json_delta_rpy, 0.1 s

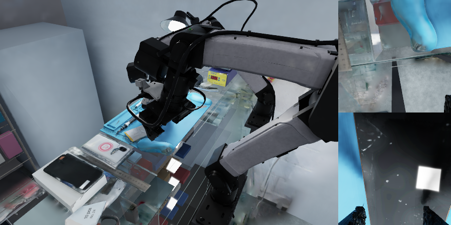R 341 -5 37, -17 -11 -98, 99 -3 -17, 47. L 188 233 165, 29 -5 -95, -17 -99 0, 93. Camera -56 586 514, 44 -69 -57, -84 -54 0

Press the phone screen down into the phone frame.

{"right": {"position": {"x": 2.1, "y": 4.9, "z": 10.4}, "rotation": {"roll": 0.7, "pitch": -1.2, "yaw": 0.1}, "grip": 0.93}, "left": {"grip": 1.00}}
